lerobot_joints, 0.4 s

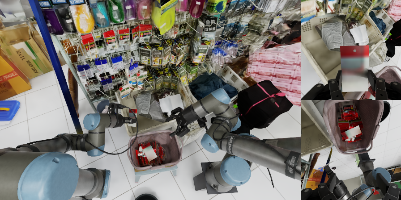R joints -44 -68 -148 -22 129 148, 219 -109 609, -18 72 -67, -98 -8 18, 88. L joints -95 -86 -155 -1 61 3, 337 93 494, 39 -53 -75, -36 -84 41, 59. Camera -102 4 1380, 54 -3 -84, -6 -100 0
{"right_j1.pos": -44.0, "right_j2.pos": -67.6, "right_j3.pos": -147.7, "right_j4.pos": -22.5, "right_j5.pos": 128.6, "right_j6.pos": 148.1, "right_grip.pos": 100, "left_j1.pos": -95.0, "left_j2.pos": -85.7, "left_j3.pos": -155.0, "left_j4.pos": -1.0, "left_j5.pos": 61.2, "left_j6.pos": 2.9, "left_grip.pos": 68}

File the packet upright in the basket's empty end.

{"right_j1.pos": -44.0, "right_j2.pos": -67.6, "right_j3.pos": -147.7, "right_j4.pos": -22.5, "right_j5.pos": 128.6, "right_j6.pos": 148.1, "right_grip.pos": 100, "left_j1.pos": -102.9, "left_j2.pos": -80.8, "left_j3.pos": -150.8, "left_j4.pos": -18.5, "left_j5.pos": 48.4, "left_j6.pos": 40.8, "left_grip.pos": 50}
